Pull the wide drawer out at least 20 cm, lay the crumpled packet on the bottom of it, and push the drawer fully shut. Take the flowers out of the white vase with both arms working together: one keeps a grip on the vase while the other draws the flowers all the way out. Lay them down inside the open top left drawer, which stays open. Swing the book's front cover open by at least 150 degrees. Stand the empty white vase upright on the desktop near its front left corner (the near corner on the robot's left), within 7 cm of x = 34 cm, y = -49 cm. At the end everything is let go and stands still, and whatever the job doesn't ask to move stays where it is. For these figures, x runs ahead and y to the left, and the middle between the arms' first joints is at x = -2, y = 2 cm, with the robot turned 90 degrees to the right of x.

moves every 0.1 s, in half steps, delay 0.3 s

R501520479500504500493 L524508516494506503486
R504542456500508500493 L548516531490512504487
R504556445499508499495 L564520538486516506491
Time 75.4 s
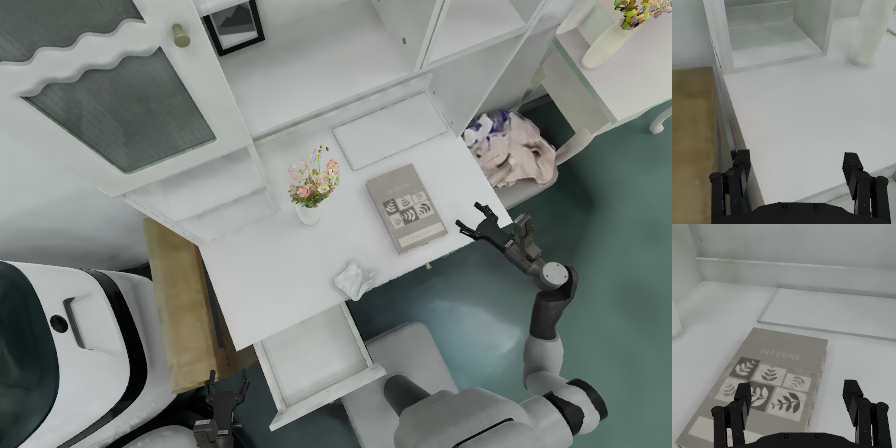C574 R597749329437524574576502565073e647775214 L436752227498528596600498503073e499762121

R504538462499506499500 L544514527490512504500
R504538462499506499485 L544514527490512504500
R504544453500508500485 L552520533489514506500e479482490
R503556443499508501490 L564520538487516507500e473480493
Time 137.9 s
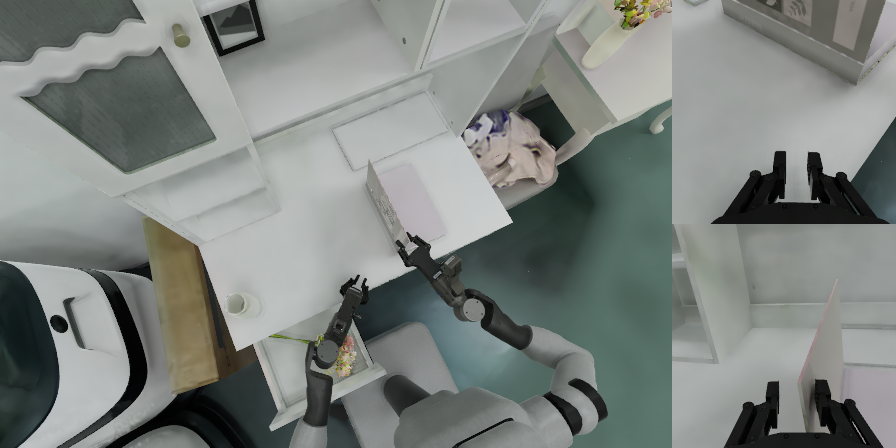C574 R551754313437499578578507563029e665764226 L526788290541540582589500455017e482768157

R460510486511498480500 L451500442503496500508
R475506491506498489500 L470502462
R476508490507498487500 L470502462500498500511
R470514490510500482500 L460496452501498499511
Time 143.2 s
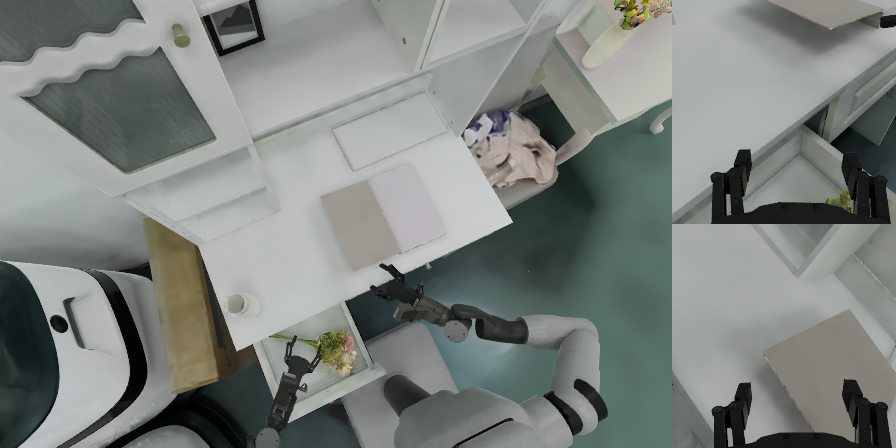C574 R534775288422528556532441574072e666756243 L484784243535530589593500464071e482737110

hold
hold
hold
hold
hold
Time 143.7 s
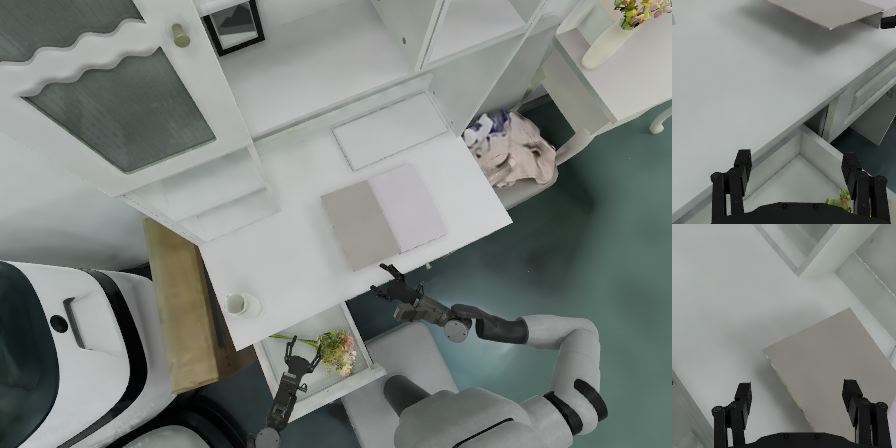C574 R534776288422528556532441574072e666756243 L484784243535530589593500464071e482737110

hold
hold
hold
hold
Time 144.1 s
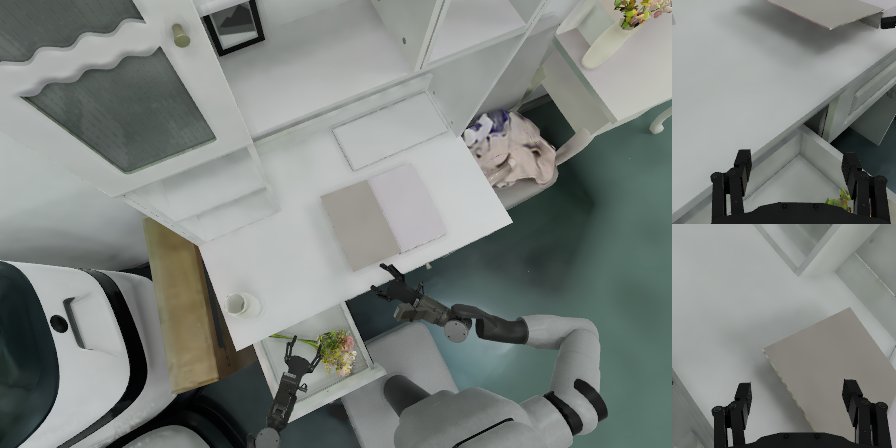C574 R534776288422528556532441574072e666756243 L484784243535530589593500464071e482737110

hold
hold
hold
hold
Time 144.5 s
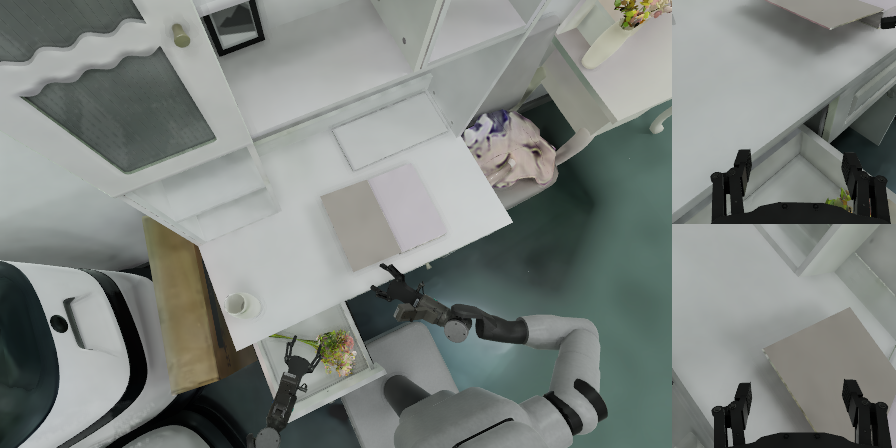C574 R534776288422528556532441574072e666756243 L484784243535530589593500464071e482737110

done
